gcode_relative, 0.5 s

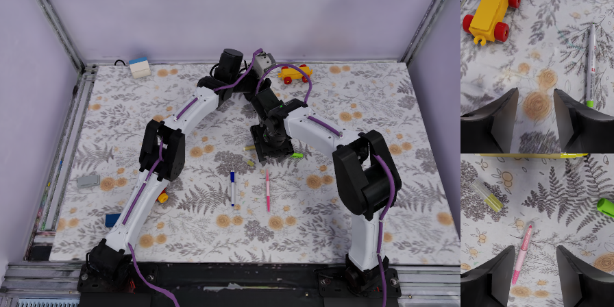R 330 -94 60, 24 11 -97, 28 -96 -4, 46. L 575 -91 62, 36 -83 -43, -92 -40 0, 38. Camera -180 -15 978, 50 4 -87, 2 -100 -3

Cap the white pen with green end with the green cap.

T1 G91 G1 X11.2 Y-24.7 Z-3.3 A3.3 B-5.7 C16.2 S47.6
T2 G91 G1 X-14.8 Y-22.6 Z2.6 A-0.3 B-0.8 C-1.1 S38.3
